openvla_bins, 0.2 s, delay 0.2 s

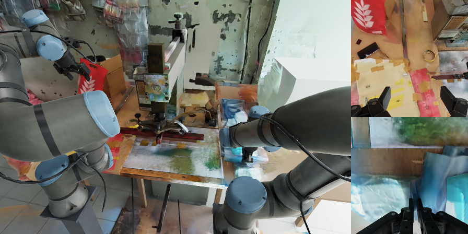R 350 229 934, 0 80 60, 12 -60 79, 9. L -462 -182 894, 9 50 86, 98 8 -15, 88. Camera 740, 0 -83 -55

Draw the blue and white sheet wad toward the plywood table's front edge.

128 132 122 128 128 128 0 128 128 128 128 128 128 255
